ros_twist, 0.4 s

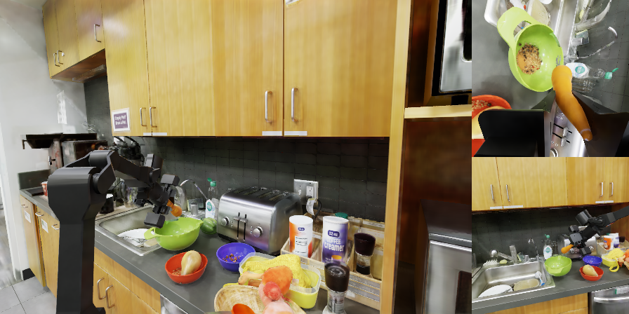R 416 291 214, 69 36 -63, 60 18 77, 16. Camera -81 -402 491, 79 61 -12, 61 -79 -2

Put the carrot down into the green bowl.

twist: {linear: {x: -0.002, y: 0.010, z: -0.004}, angular: {x: -0.06, y: -0.02, z: 0.12}}
gripper: {position: 0.009}
